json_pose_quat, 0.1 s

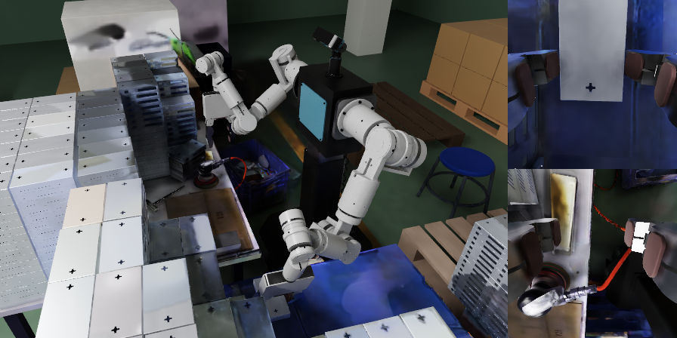R 359 -438 213, 1 0 -100, -100 2 -1, 101. L 423 466 72, 0 -38 -93, -99 10 -4, 84. Camera 779 1245 1228, -28 -78 -56, -94 34 0
{"right": {"position": [0.359, -0.438, 0.213], "rotation": [0.004, -0.700, 0.714, -0.001], "gripper": 0.101}, "left": {"position": [0.423, 0.466, 0.072], "rotation": [0.129, 0.655, -0.731, 0.144], "gripper": 0.084}}

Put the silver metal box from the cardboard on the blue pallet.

{"right": {"position": [0.360, -0.436, 0.212], "rotation": [0.003, -0.700, 0.714, 0.000]}, "left": {"position": [0.414, 0.477, 0.053], "rotation": [0.118, 0.654, -0.736, 0.131], "gripper": 0.075}}
